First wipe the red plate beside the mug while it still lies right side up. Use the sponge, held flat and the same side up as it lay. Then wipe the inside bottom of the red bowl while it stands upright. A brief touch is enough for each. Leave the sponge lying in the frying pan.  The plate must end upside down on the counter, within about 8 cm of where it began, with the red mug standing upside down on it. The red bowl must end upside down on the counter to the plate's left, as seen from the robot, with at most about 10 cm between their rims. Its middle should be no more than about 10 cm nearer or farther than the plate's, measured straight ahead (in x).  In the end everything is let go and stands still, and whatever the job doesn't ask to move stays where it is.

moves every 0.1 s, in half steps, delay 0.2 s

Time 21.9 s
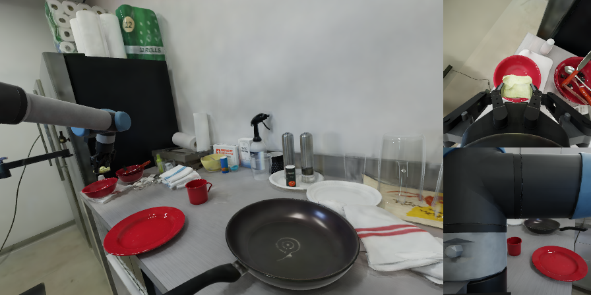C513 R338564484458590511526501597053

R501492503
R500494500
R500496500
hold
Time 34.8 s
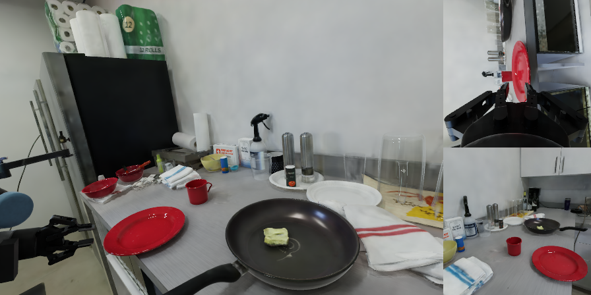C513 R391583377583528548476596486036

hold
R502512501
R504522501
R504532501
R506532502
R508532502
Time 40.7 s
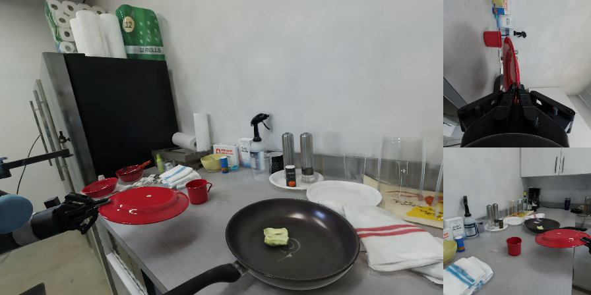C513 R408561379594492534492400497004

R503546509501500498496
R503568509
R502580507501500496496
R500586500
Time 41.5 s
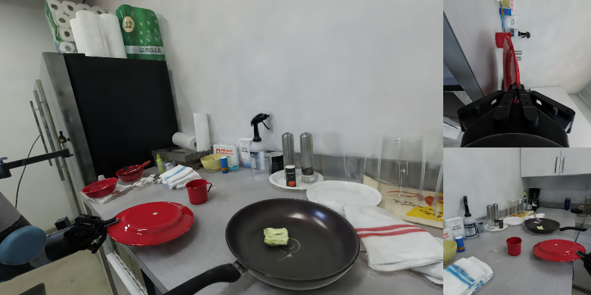C513 R408582381593488534489401495004

R497518495
R499506497
hold
hold
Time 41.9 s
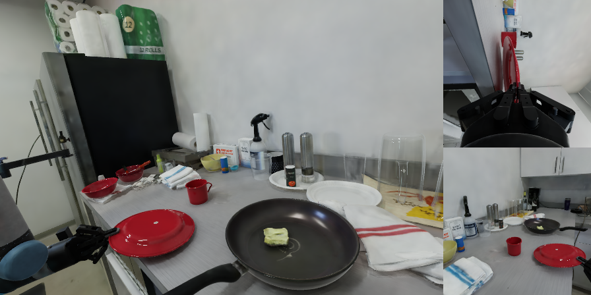C513 R408586380593488534489401496004

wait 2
R500508500
R500514500
R498518499499500502518
R494520498499500504518
R494524498496500507519
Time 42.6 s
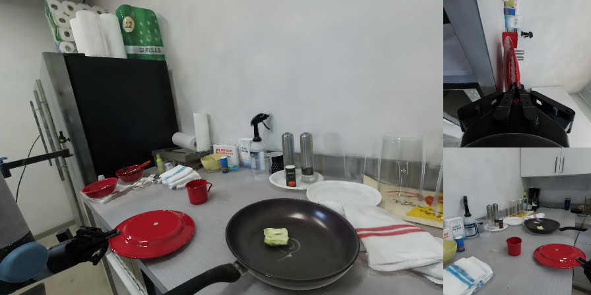C513 R408589379594489534490401496010

R496528499496500507508
R500528500497500510500
R500528500498500508500
R500528500498500508500
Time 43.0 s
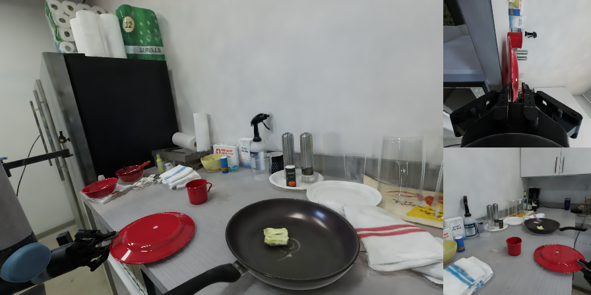C513 R407593379594494534494400498023

R498528499498500508500
R497524501498500506500
R497520501
R490512497
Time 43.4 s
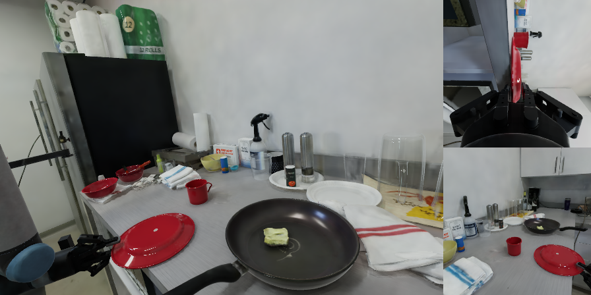C513 R407597379594498534498400499023

R482506492
R473500492
R471500491
R471498491500500500505
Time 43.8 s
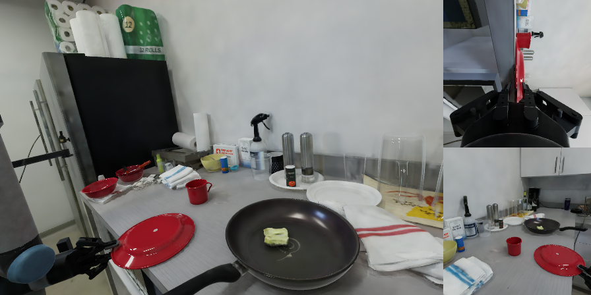C513 R405599378594498534498400500023

R472498489500500500505
R474476490500500500516
R476454490500500500511
R484414497500500500534
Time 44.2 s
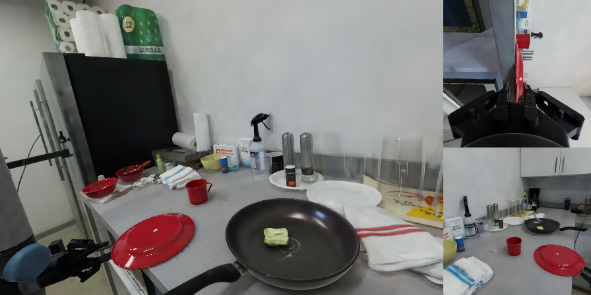C513 R400598376594498534498400500028

R491394503500500500523
R500378513502500501540
R505378518502500501533
R506420514502500501523
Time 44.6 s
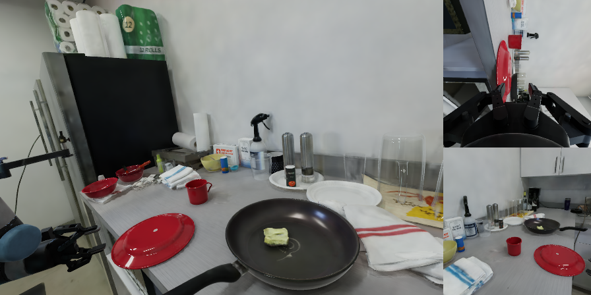C513 R398581377594499534498400500062

R502462507500500500510
hold
hold
R501500503502500501500
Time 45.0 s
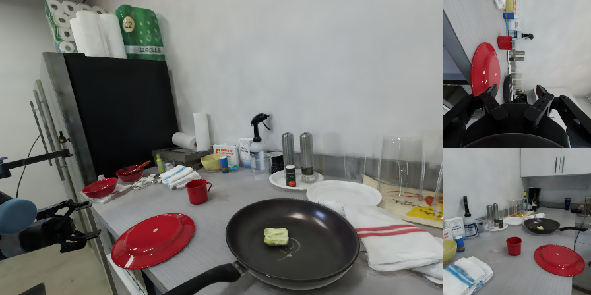C513 R398572378594499534499400500085

R505500510506500502500
R510500522513500504500
R516500534520498508500
R522500544528498511500
R530502553531498514500
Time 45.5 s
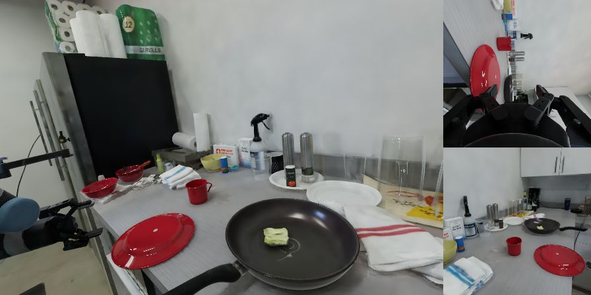C513 R400571382594499534501400493085

R535504561537500516500
R539506569540498519500
R544508574546498521500
R550510576547498523500
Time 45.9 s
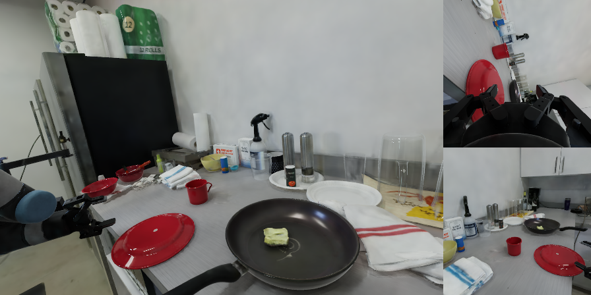C513 R405572392594500535510405471085

R555512578551500524500
R560516577550500526500
R564518578553500525500
R567520575552500527500
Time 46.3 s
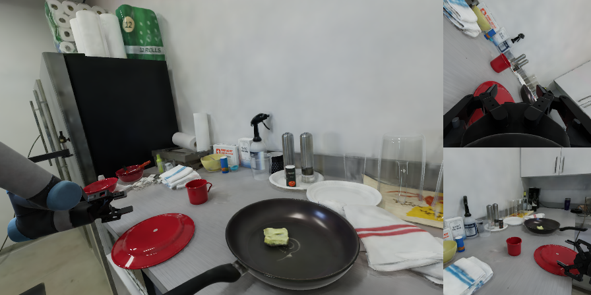C513 R416574408593503536525424441085

R567522573552500527500
R567524567552500527500
R568526563550502526500
R566526556549502526500
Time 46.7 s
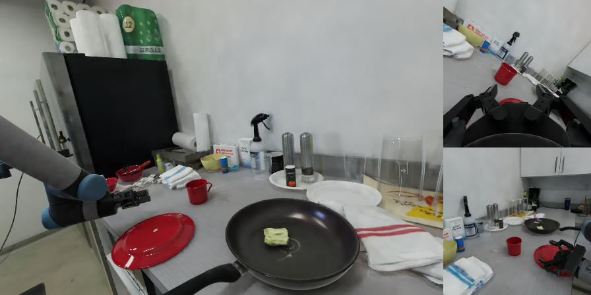C513 R427577419593505537535448422085

R563526553545502524500
R557526545540502521500
R553526539536502520500
R547524531530502518500
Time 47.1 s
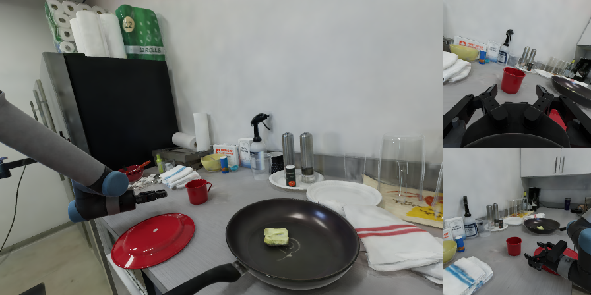C513 R439581430592508538539482410085

R538520525525502514500
R528514517517502512500
R518510510510502507500
R509506505
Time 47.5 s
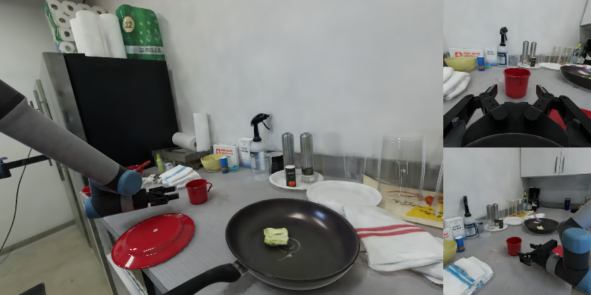C513 R445584434592510539539497408085

R504506501
R500504500
R500504500
hold
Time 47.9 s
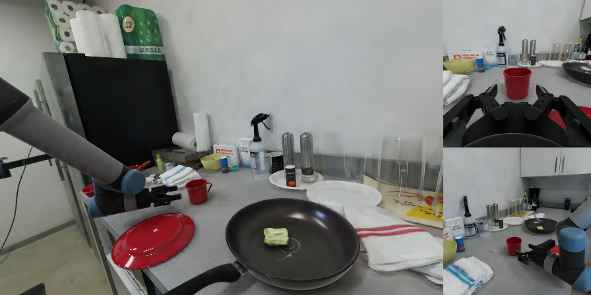C513 R446584435592511539539500408085

hold
R510506503
R517512507
R524516510
R524516510
R524516510
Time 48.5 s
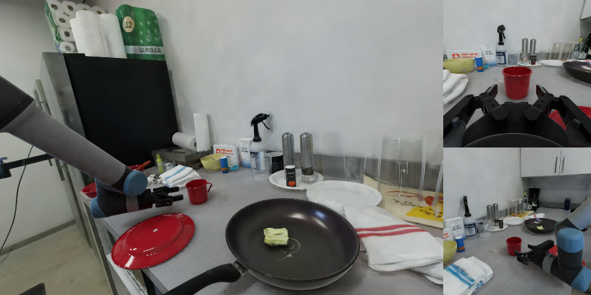C513 R448586436592511538539500408085

R524516510
R524516510
R526514510
R526512510
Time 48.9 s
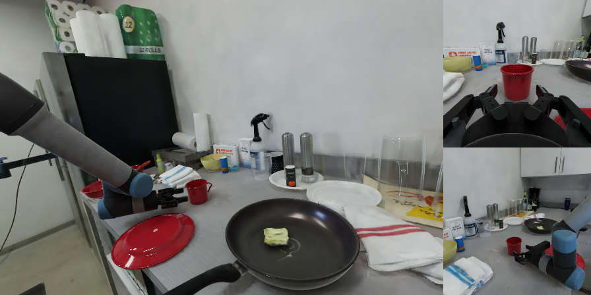C513 R452589437592511538539500408085

R528510511
R528506511
R527504513
R527502513
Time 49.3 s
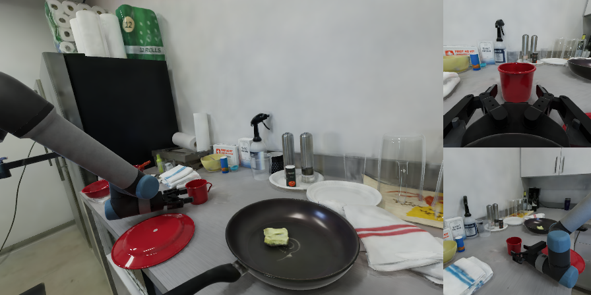C513 R457591439592511538539500408085

R528504511
R526504510
R522504509
R520504508
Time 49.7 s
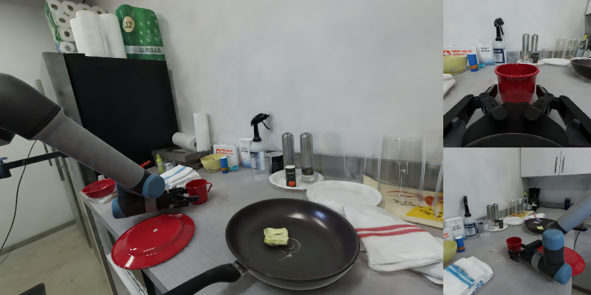C513 R463592442592511538539500408085

R520504508
R517502505
R513502506
R506500502500500500460
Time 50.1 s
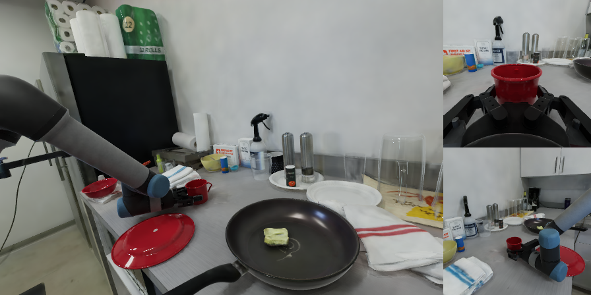C513 R466592443592511538539500408085

R504502501500500500460
R503500499500500500460
R502500501500500500460
R500500500500500500460
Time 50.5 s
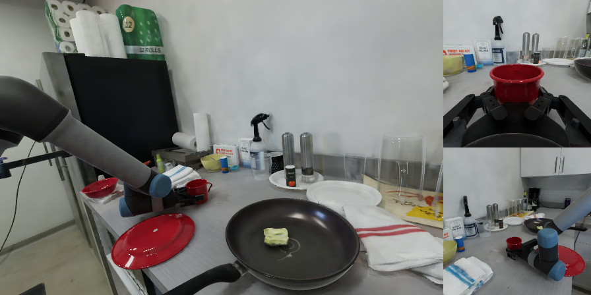C513 R466592443592511538539500408082

R500500500500500500460
R500470500
R499440497
R492412487
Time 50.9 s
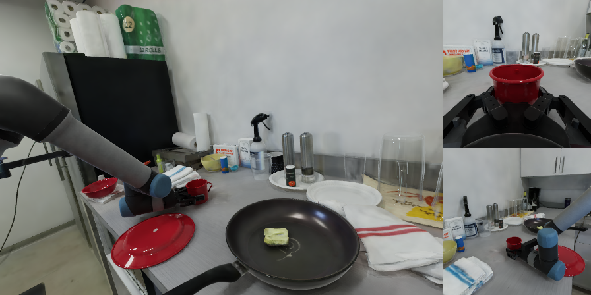C513 R467590443592511538539500408082

R486406477
R478404464
R476404457
R472404449
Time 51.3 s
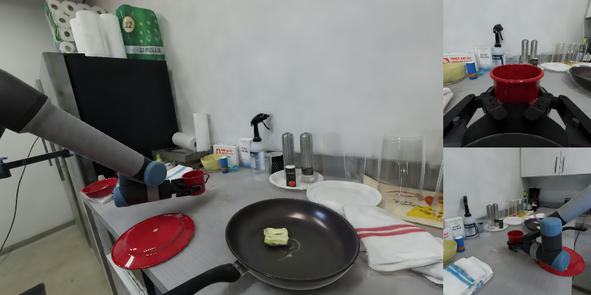C513 R464575439592511538539500408082

R472404449
R481436467
R492468487
R500494500
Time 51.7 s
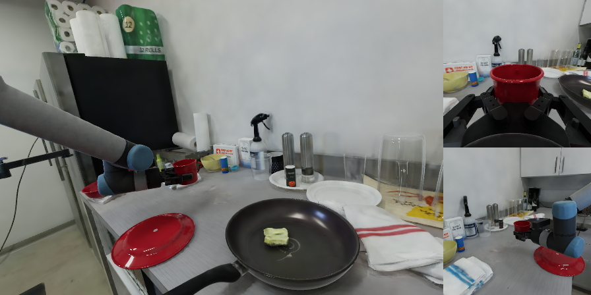C513 R460561431592511538539500408082

R500496500
R500496500
R500496500
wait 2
R500496500458494481490
R500498500417490464490
R500498500385486452490
R500500500387488452490
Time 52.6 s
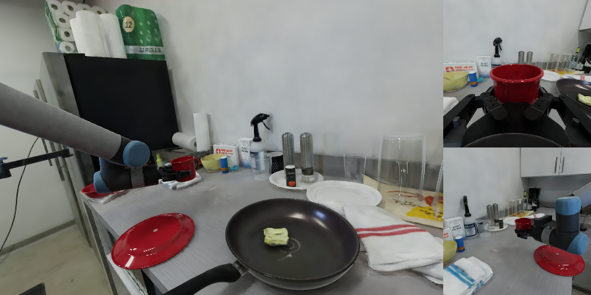C513 R460561431592511539540476412082

R500500500385486452490
R500498500385486452490
R500500500385486452490
R500500500385488452490
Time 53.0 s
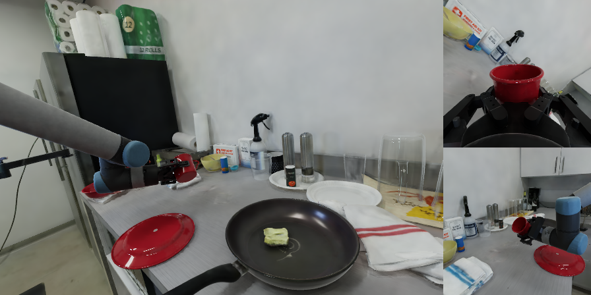C513 R460561431592511539529415456082

R500500500386488450490
R500500500385488452490
R499502502387486452490
R499502502385486454490
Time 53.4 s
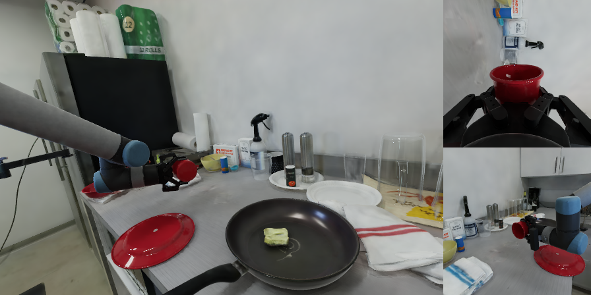C513 R460561431592510538496406535082

R499502502385486452490
R500500500385488452490
R500500500388488450490
R500502500387488452490
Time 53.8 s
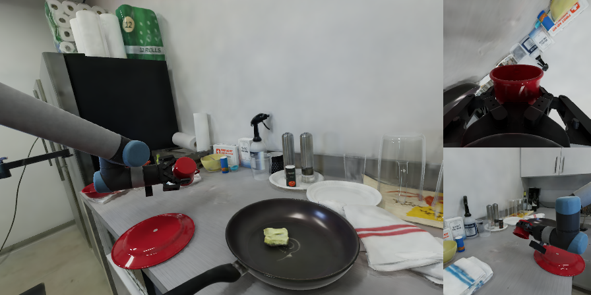C513 R460561431592511539472449581082

R499502502426492469490
R499502502466496487490
hold
hold
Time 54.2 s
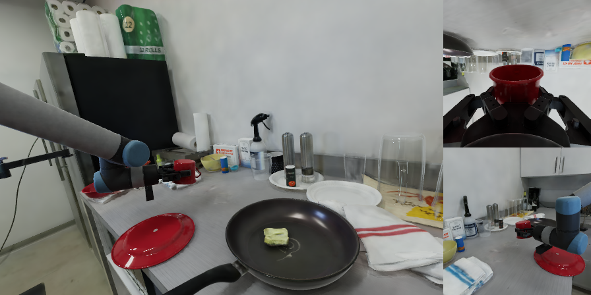C513 R460560431592510538461501592082

hold
R497504495
R488510477503500497490
R475518452504498495490
R460522427505498491490
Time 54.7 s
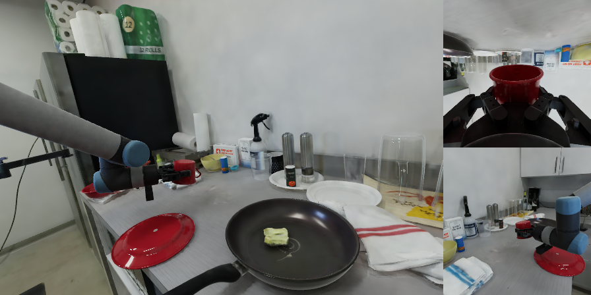C513 R459561430592510539461500592082

R446524406505496489490
R434524389507498485490
R424522380507498483490
R420518381507498483490
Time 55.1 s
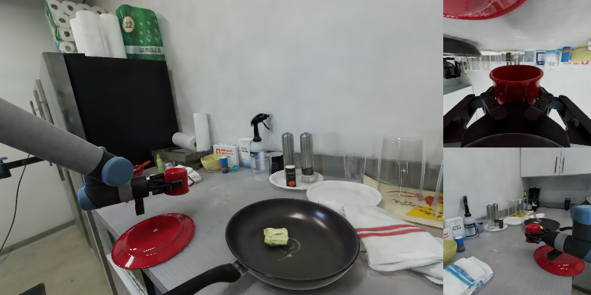C513 R450566415591503541459500591082

R418514386507498485490
R425510399506498487490
R439506420503498490490
R462502448502498494490
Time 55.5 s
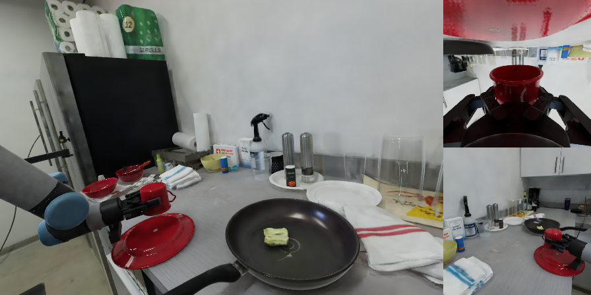C513 R434569393591492541458500591082

R482498478
R495498494
hold
hold
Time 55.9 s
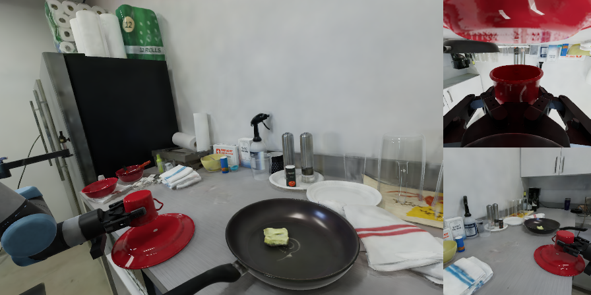C513 R431569388590490542458500591082

hold
R502510501
R504518501
R506528502
R506528502
R506530502
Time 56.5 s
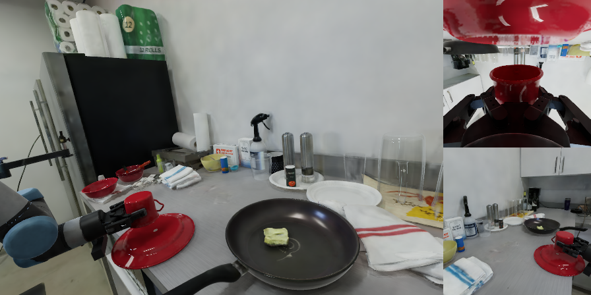C513 R432571388590490542458500591082

R504530501
R503530499
R503530499
R503530499
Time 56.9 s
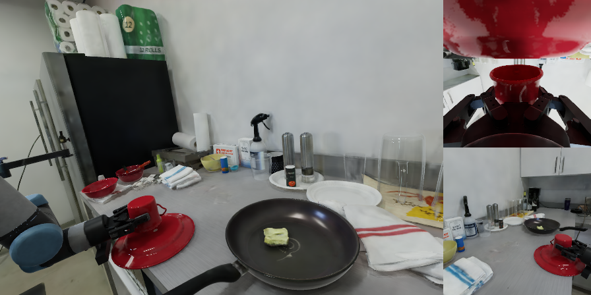C513 R432576389590490542458500591082

R502532501
R500526500
R498520499
R499512497
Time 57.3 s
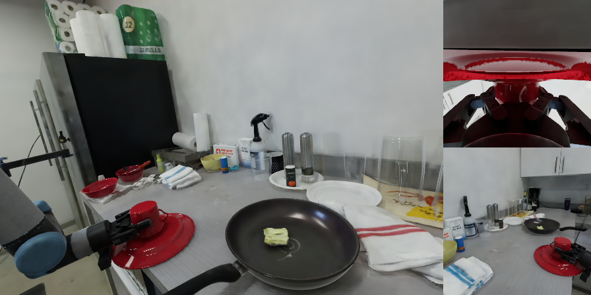C513 R433581389590490542458500591082

R499510497
R499506497500500500514
R496506499
R497506497
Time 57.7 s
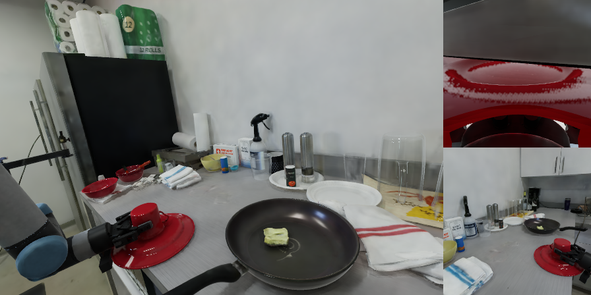C513 R433581389590489542458500591082

R497506497
R489504495
R482502492
R474502488
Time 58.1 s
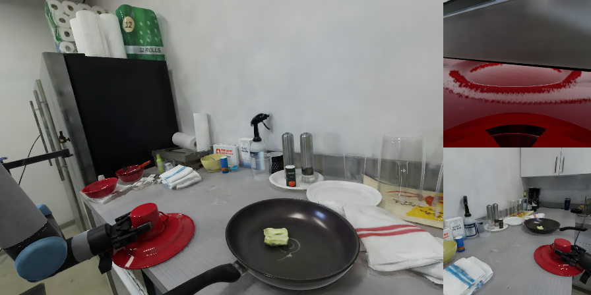C513 R432582388590490542458500591085

R474500488
R472498489
R472496489
R474494488
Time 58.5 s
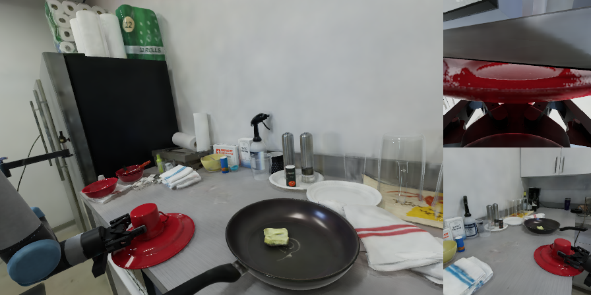C513 R428583386590490542458500591085

R474492488
R463456484
R452422481
R449390495501500498480
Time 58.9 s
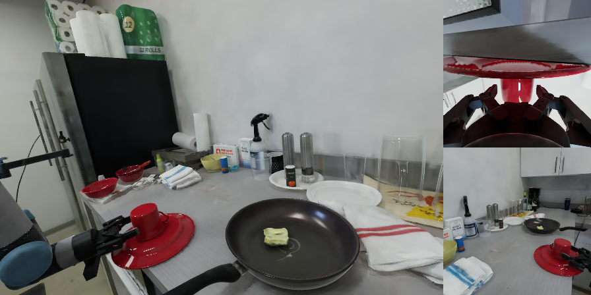C513 R422579384590490542458500591085

R454388513501500498480
R461388532501500498460
R462388534502500501473
R476428524460504481478
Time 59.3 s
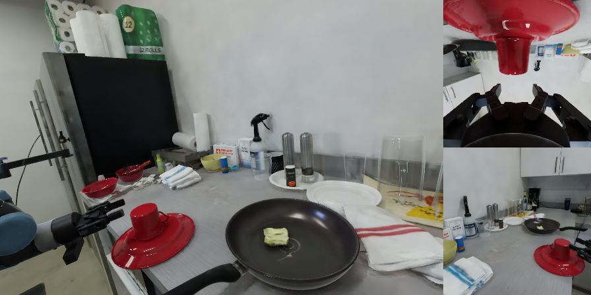C513 R414560386590490542458501591057

R488464511420510462493
R500496500387512446500
R500496500389512447500
R500498500389512447500
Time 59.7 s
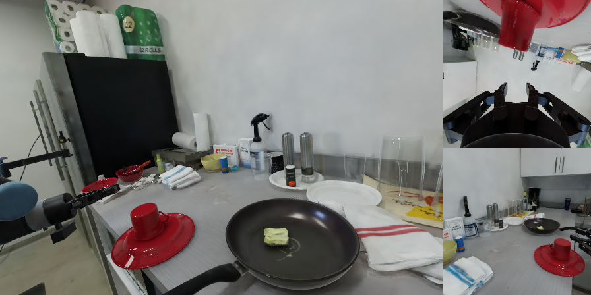C513 R412554388590490542466542584043

R500498500389514447500
R500498500389514447500
R500498500388514448500
R499498502429508467500
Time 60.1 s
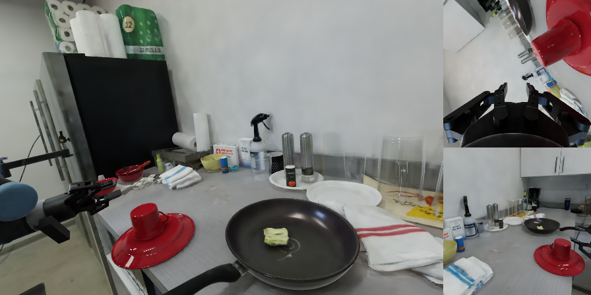C513 R412554388590490542495594535043

R499498502469504486500
hold
hold
hold
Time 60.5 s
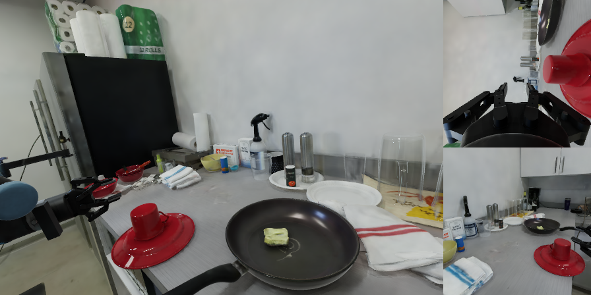C513 R412554388590490542509599504043

hold
R499498504498498499500
R499500516494496500500
R499502537489492501500
R499506558483488501500
R495510576476484503500
